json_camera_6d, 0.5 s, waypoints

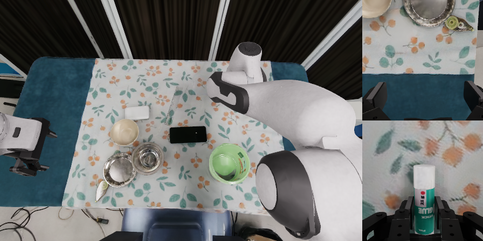R 208 -101 900, 0 37 93, -86 47 -19, 22. L -386 91 570, 2 36 93, -2 93 -36, 85. Camera 828, 1 -36 -93
{"right": {"position": [0.208, -0.101, 0.900], "rotation": [0.502, 0.805, -0.314, -0.865, 0.467, -0.186], "gripper": 0.022}, "left": {"position": [-0.386, 0.091, 0.570], "rotation": [1.000, 0.011, -0.028, -0.020, 0.933, -0.360], "gripper": 0.085}}

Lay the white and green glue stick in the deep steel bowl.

{"right": {"position": [0.179, -0.100, 0.846], "rotation": [0.513, 0.800, -0.311, -0.859, 0.475, -0.194], "gripper": 0.000}, "left": {"position": [-0.406, 0.088, 0.580], "rotation": [0.999, 0.029, -0.022, -0.035, 0.930, -0.367], "gripper": 0.085}}
